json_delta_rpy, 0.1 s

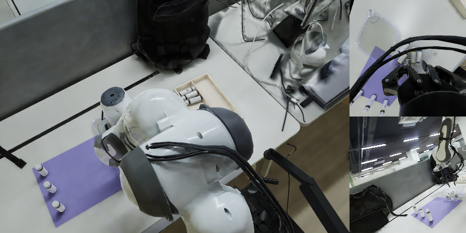R 508 -67 100, -1 -9 -100, -86 -50 5, 36. Camera 37 102 1117, 41 -30 -86, -59 -81 0

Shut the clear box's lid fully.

{"arm": {"position": {"x": 9.2, "y": 7.0, "z": 2.1}, "rotation": {"roll": -2.0, "pitch": 1.4, "yaw": 3.2}, "grip": 0.45}}
